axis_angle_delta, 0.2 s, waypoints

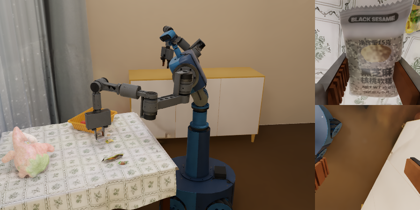R 306 -487 246, 11 1 -99, 60 -80 6, 68. L 558 547 64, -1 0 -100, -78 -62 1, 33. Base. Head 35 43. Camera 19 2032 818, 13 -93 -34, -99 -14 0

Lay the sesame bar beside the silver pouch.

right position: 0.0 0.0 0.0
left position: 0.0 0.2 0.8; rotation: 0.05 -0.19 0.98 1.1; gripper: 2.6
base: 0.0 0.0 0.0
head: -0.1 0.0
